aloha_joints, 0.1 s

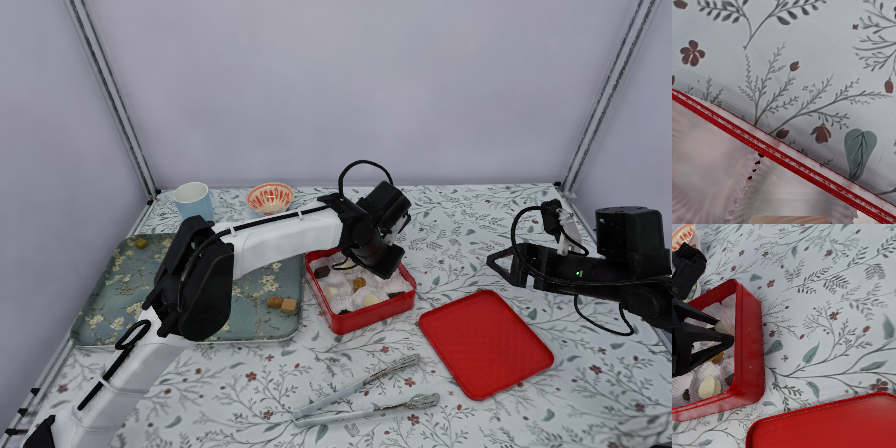R joints 13 65 34 -3 -21 21, 315 -259 160, 67 53 -52, 29 -83 -48, 92. L joints -49 147 131 -44 -8 -10, 415 -53 54, 43 -29 -85, -60 -80 -3, 34. Camera -160 14 667, 75 4 -66, 3 -100 -3
[-0.861, 2.566, 2.286, -0.771, -0.133, -0.183, 0.37, 0.224, 1.131, 0.589, -0.056, -0.373, 0.360, 1.00]

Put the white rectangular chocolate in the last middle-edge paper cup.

[-0.860, 2.560, 2.280, -0.759, -0.129, -0.181, 0.36, 0.224, 1.131, 0.589, -0.056, -0.373, 0.360, 1.00]
